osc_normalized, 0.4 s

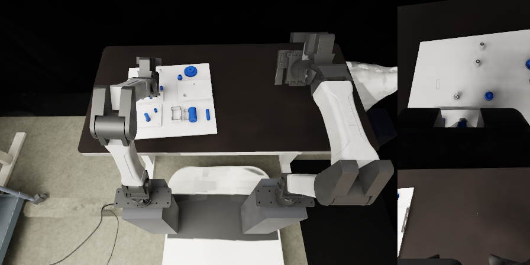R 335 -250 237, 77 1 -64, 0 -100 -1, 72. L 435 259 40, 67 16 -73, 5 -99 -16, 10. Camera -192 38 848, 47 1 -88, 0 -100 -2

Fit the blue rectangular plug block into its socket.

[0.000, 0.000, 0.000, 0.000, 0.000, 0.000, -0.96, 0.024, -0.058, 0.001, -0.039, -0.006, -0.029, 1.00]
